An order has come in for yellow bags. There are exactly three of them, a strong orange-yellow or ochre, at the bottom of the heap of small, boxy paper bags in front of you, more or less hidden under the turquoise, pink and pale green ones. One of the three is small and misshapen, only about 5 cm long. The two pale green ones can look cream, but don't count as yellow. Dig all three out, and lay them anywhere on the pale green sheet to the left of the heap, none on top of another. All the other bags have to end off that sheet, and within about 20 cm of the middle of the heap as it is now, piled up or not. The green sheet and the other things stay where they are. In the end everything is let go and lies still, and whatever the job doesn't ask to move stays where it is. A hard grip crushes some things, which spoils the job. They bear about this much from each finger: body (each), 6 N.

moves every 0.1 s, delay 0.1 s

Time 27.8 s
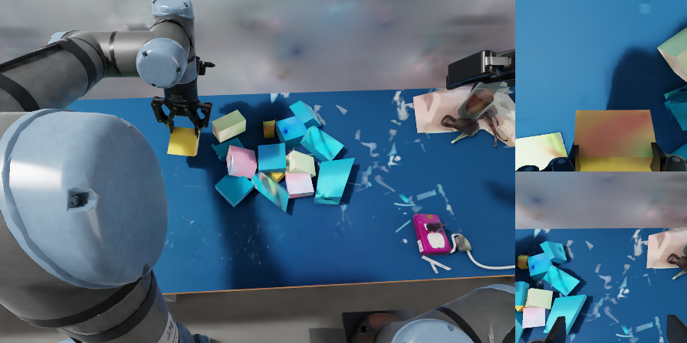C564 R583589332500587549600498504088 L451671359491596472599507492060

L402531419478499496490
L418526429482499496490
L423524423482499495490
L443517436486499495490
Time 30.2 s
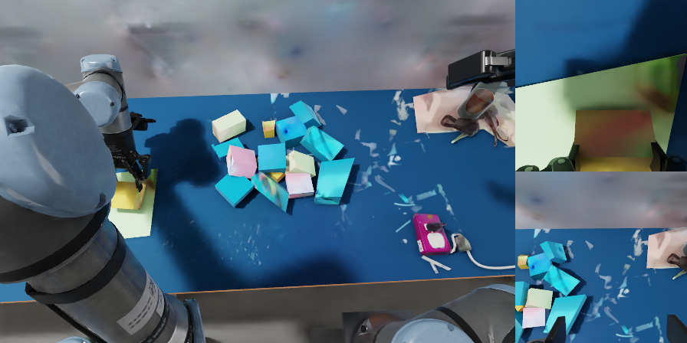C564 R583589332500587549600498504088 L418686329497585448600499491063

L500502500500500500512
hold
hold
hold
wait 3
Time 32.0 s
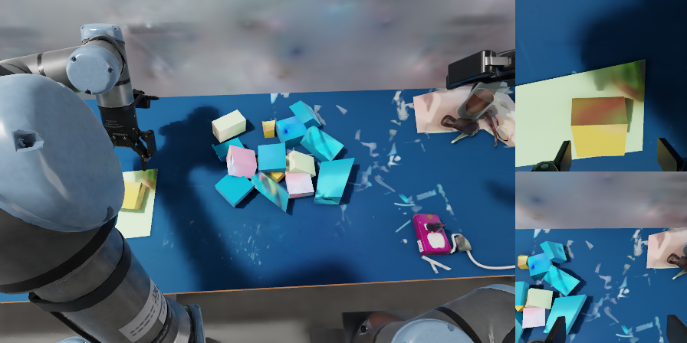C564 R583589332500587549600498504088 L423672338496585448600499491082

L541461520
L529473513
L517484507
L509491504
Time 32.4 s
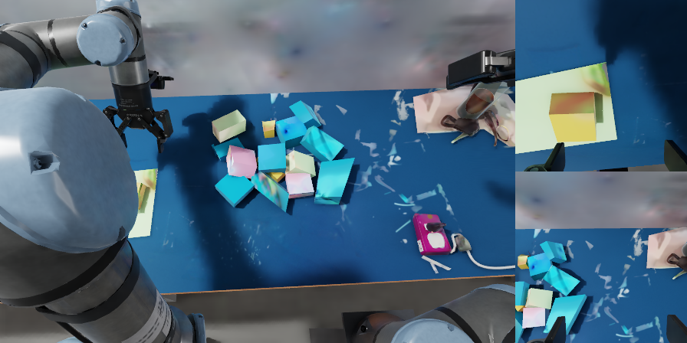C564 R583589332500587549600498504088 L433663343496585448600499491088

L505495502
L502497501
L501498501
hold
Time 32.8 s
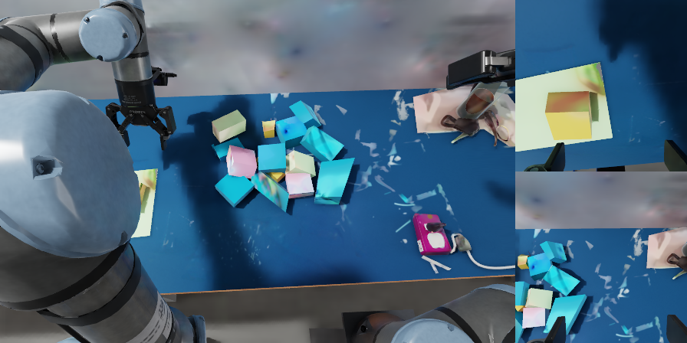C564 R583589332500587549600498504088 L435661344496585448600499491088

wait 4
L505502501501500501500
L519505504504498503500
L540508508509496506500
L567512510514494509500
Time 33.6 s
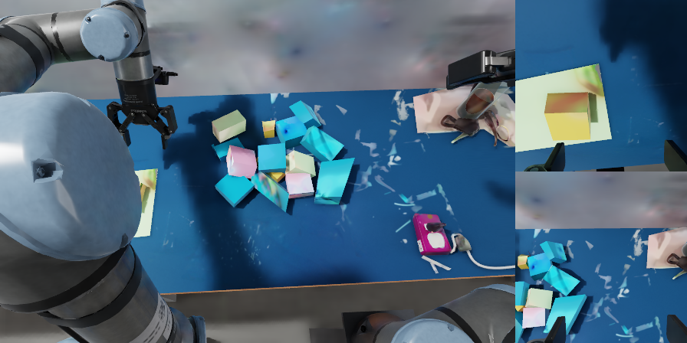C564 R583589332500587549600498504088 L436661345496586449600500492088

L593515511520491510500
L616516507525489510500
L633515500529487507500
L607511497523489505500
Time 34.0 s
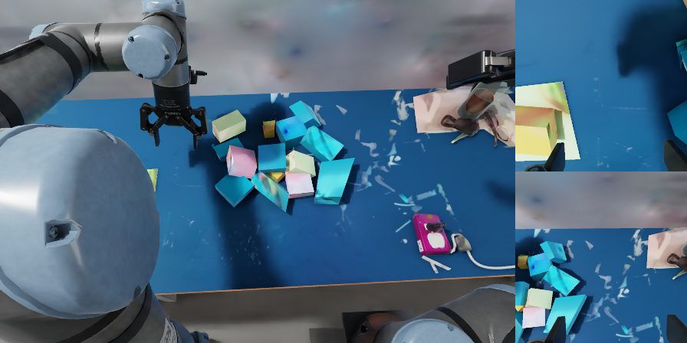C564 R583589332500587549600498504088 L456665348491592462600509499088

L613508488523489501500
L615505479523488498500
L621503471523487495500
L618501464522488493500
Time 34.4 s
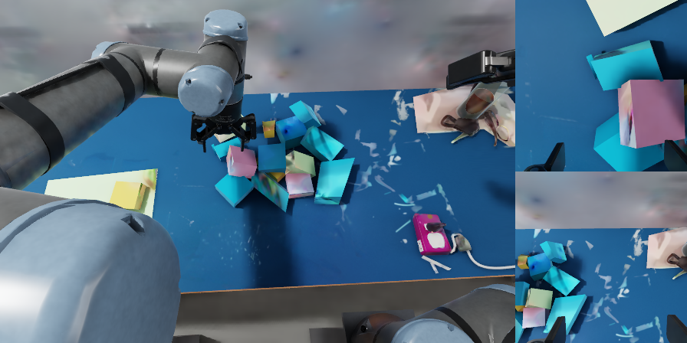C564 R583589332500587549600498504088 L484667346491598481599511511088

L604499463518489492500
L579498468513492493500
L552498477508495495500
L530499485505497497500
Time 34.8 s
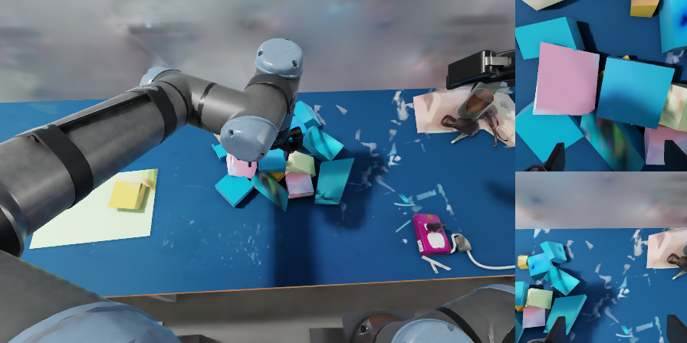C564 R583589332500587549600498504088 L510667339498600497598503521088

L515500492502498498500
L507500496
L503501498
L502501498
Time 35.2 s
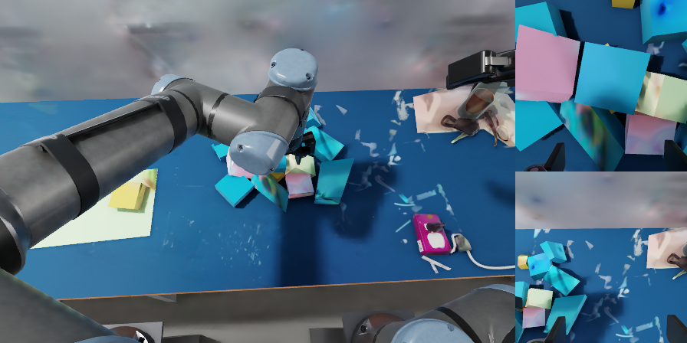C564 R583589332500587549600498504088 L515667336500600500597500523088

hold
hold
hold
hold
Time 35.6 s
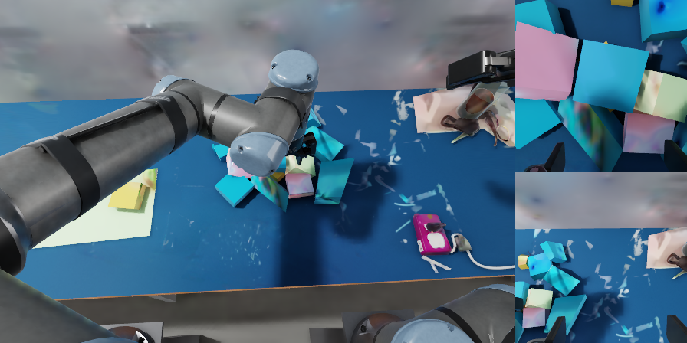C564 R583589332500587549600498504088 L515667336500600500597500524088

hold
L499506501500500500460
L499512501500500500460
L499513501500500500460
L499518500
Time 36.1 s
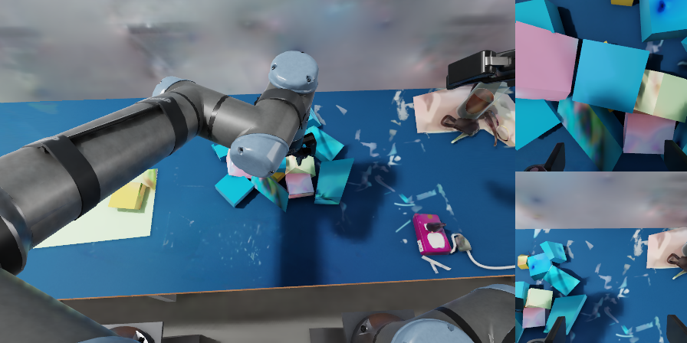C564 R583589332500587549600498504088 L515668336500600500597500524081

L499520500500500500460
L500523500500500500460
L500520500500500500460
L500521501500500500460
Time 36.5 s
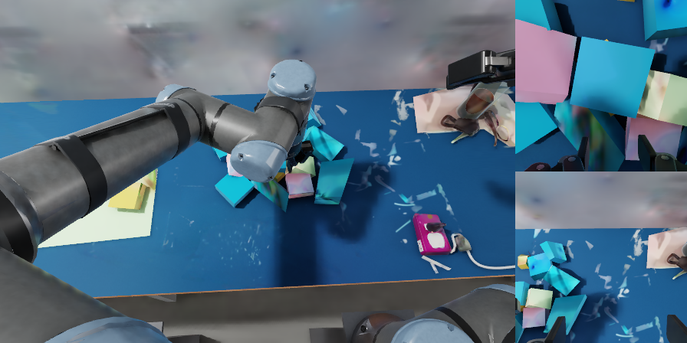C564 R583589332500587549600498504088 L515672336500600500597500524042

L500522500500500501463
L500522500500500501477
L499524500500500501490
L499525500500500500493
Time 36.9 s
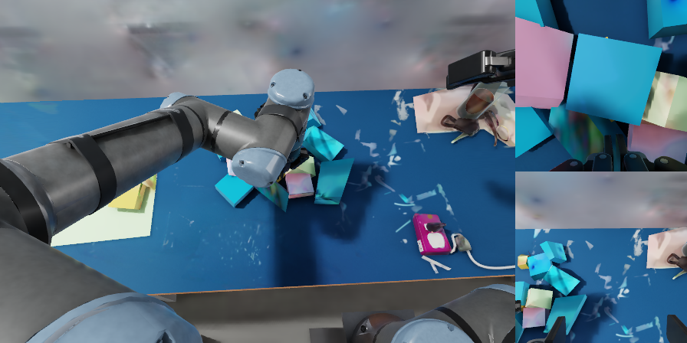C564 R583589332500587549600498504088 L515677336500600500597500524004

L499519500
L499516501
L499512502
L498509508
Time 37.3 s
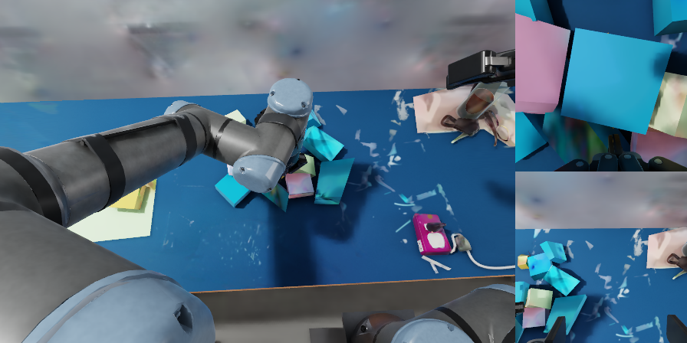C564 R583589332500587549600498504088 L515682336500600500597500523000

L497507514
L495505519
L495503523
L494502524
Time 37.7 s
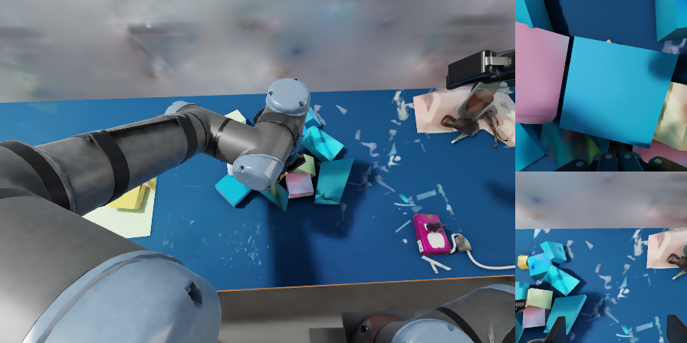C564 R583589332500587549600498504088 L515684338500600500597500523000

L495502522
L495502522
L495502523
L494502523
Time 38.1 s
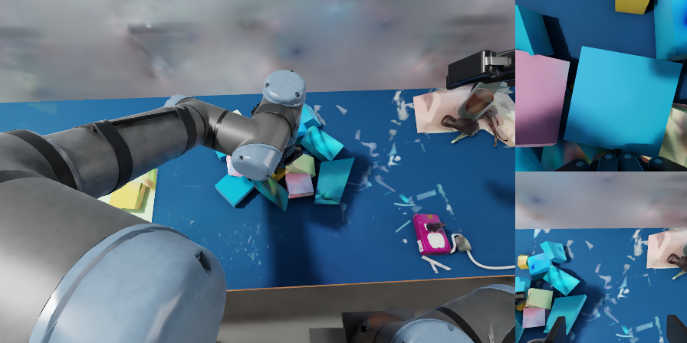C564 R583589332500587549600498504088 L514684343500600500597500523000

L494502524
L494502525
L494502522
L494502523
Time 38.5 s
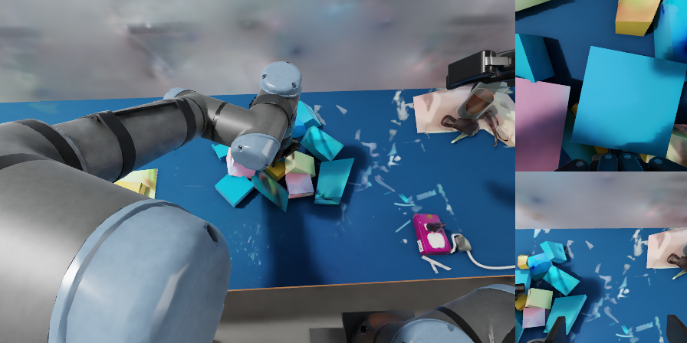C564 R583589332500587549600498504088 L512684349500600500597500523000

L494502523
L494502524
L494502524
L494502524
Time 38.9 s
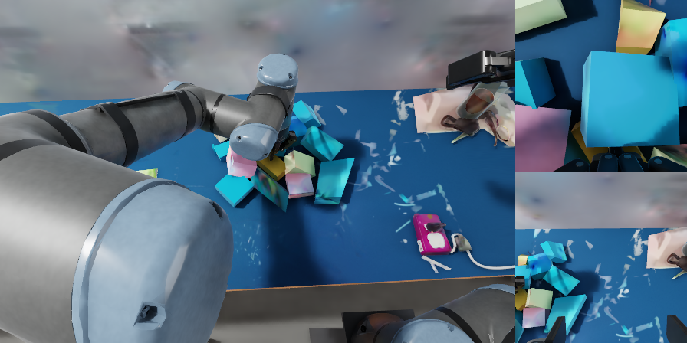C564 R583589332500587549600498504088 L511685354500600500597500523000

L495502522
L496502517
L497502513
L498496507
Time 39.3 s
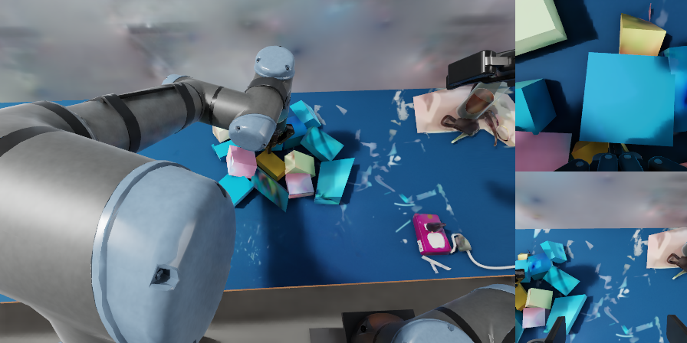C564 R583589332500587549600498504088 L510685359500600500597500523000

L499491503
L500480499
L500471497
L501456504500500500540
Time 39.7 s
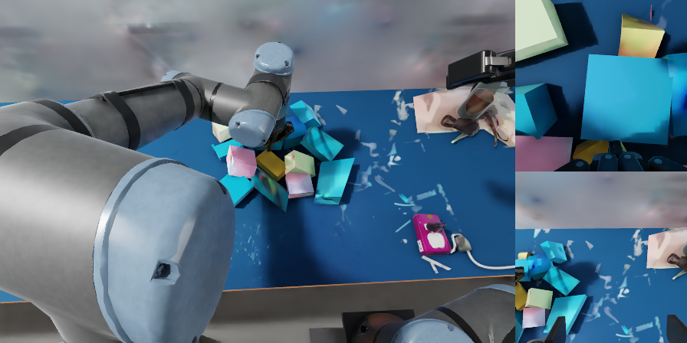C564 R583589332500587549600498504088 L509683360500600500597500523000

L502445511500500500540
L503440525500500500540
L502438537500500500540
L501453533500500500540
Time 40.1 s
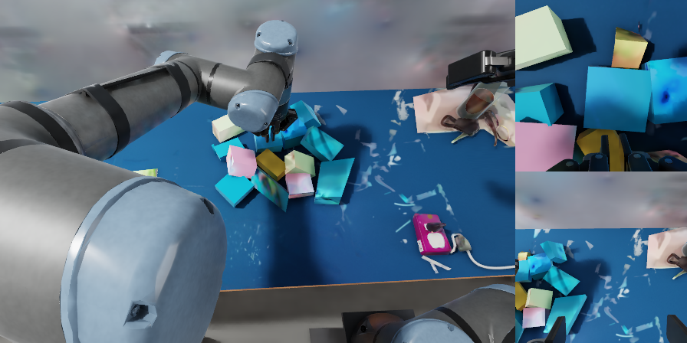C564 R583589332500587549600498504088 L510672363500600500597500523020

L500467524500500500528
L500483514500500500515
L500492507500500500515
L500497504
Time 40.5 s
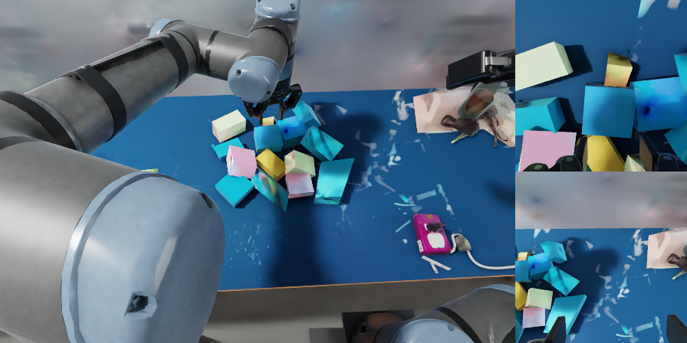C564 R583589332500587549600498504088 L510662369500600500597500523053

L500499502
hold
hold
hold
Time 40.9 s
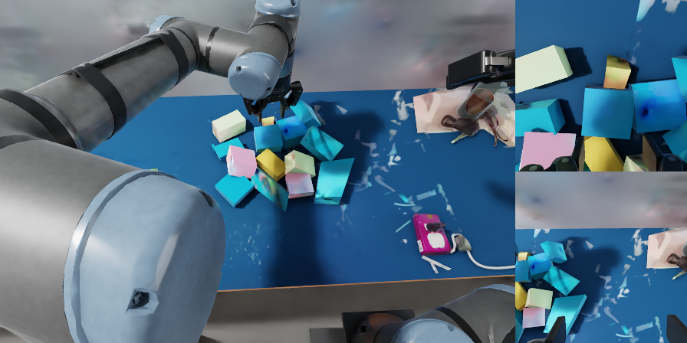C564 R583589332500587549600498504088 L510662370500600500597500523055

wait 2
L500508511500503500500
L500527534500510500500
L499546556500517500500
L499552561500519500500
L499542548500515500500
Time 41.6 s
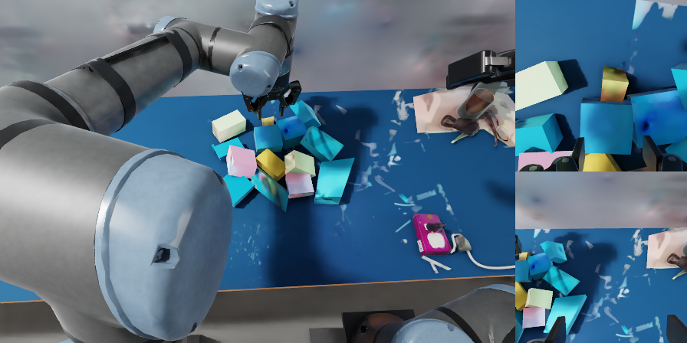C564 R583589332500587549600498504088 L510667376500600500599500517055

L499529532500510500500
L499516518500505500500
L500508509
L500503504
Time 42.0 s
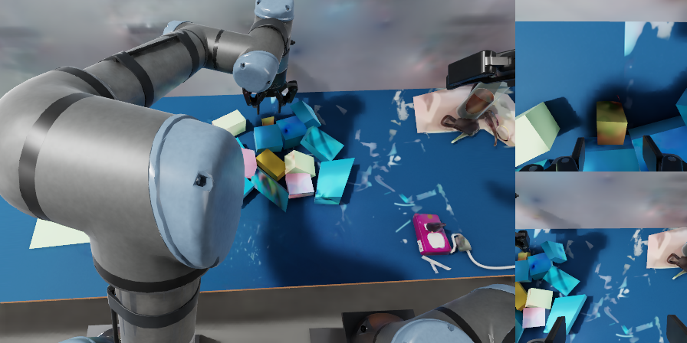C564 R583589332500587549600498504088 L510675385500600499600500507055

L500501502
hold
hold
hold
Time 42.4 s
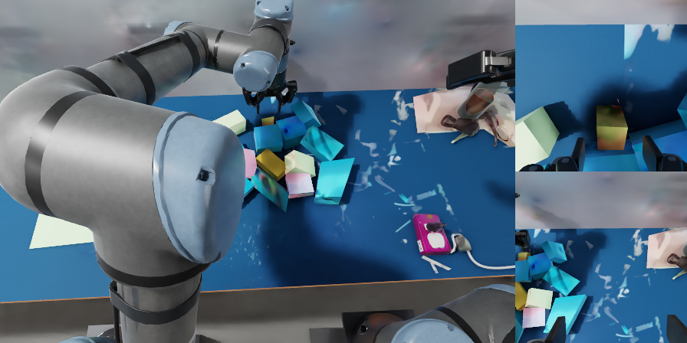C564 R583589332500587549600498504088 L510676386500600500600500506055

hold
L500505500
L500512500
L500518500
L500523499
L500525499
L500525499
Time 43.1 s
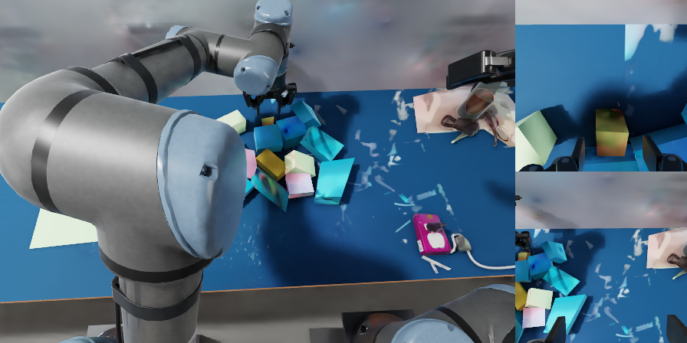C564 R583589332500587549600498504088 L510679386500600500600500506055

L500526499
L500525498
L500522498
L500519498
